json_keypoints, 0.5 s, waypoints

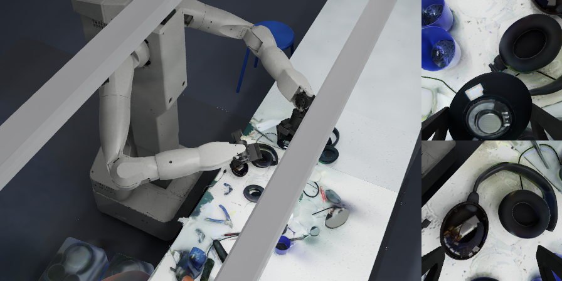R 533 -137 118, -10 54 -84, 76 58 28, 89. L 658 14 119, -12 -40 -91, -96 28 1, 76. Base. Camera 1026 -1424 1813, -30 58 -76, 89 45 0
{"right": {"points": [545.8, -201.3, 218.6, 491.8, -168.7, 102.9, 575.0, -105.2, 133.3]}, "left": {"points": [672.7, 61.8, 227.8, 612.0, 27.3, 118.9, 704.7, 0.7, 118.4]}, "base": [0.0, 0.0, 0.000]}

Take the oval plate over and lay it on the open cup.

{"right": {"points": [565.9, -254.6, 196.8, 500.3, -168.1, 121.8, 594.3, -130.0, 164.1]}, "left": {"points": [647.9, 87.5, 220.0, 583.2, -3.9, 157.3, 673.1, -13.9, 145.4]}}
